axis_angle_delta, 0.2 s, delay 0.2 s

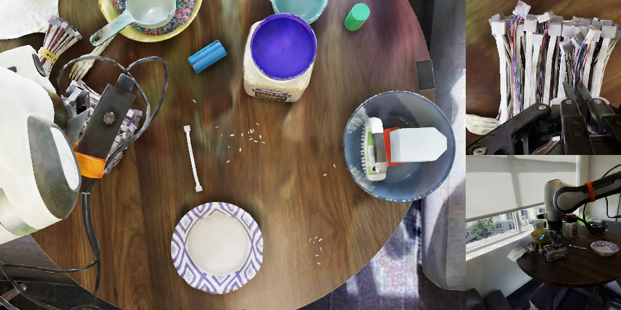R 687 201 70, 0 -1 -100, -91 41 0, 7. Camera 614 -64 852, 5 3 -100, 0 -100 -3

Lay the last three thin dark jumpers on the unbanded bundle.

position: 0.0 -0.1 0.0; rotation: 0.36 0.84 -0.41 0.3; gripper: 0.0
